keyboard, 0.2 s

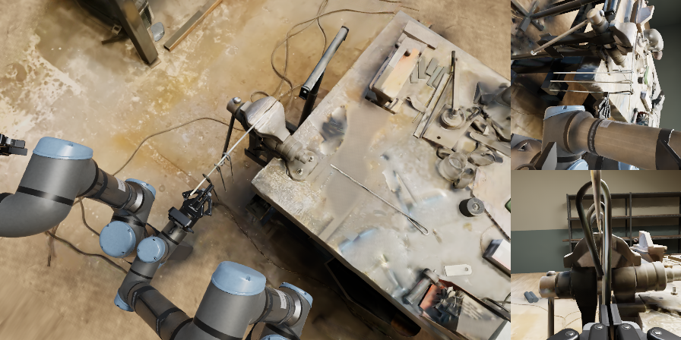R -159 1173 255, 60 1 80, 80 3 -60, 6. L -658 921 315, 87 50 0, 50 -86 -6, 88. Camera 1311, 0 96 26, 100 0 0

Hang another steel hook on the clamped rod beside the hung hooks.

R> w1 x6
